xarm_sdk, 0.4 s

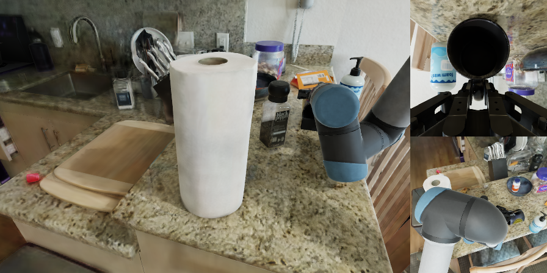R 604 3 105, 65 -70 -29, 73 68 0, 15. Camera 156 602 384, 76 -38 -52, -46 -89 -2
arm.set_servo_cartesian([604.4, 3.1, 105.1, -179.7, 73.1, 133.1])
arm.set_gripper_position(155)

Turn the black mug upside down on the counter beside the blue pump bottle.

arm.set_servo_cartesian([608.4, -0.5, 103.9, -178.8, 62.7, 133.9])
arm.set_gripper_position(305)
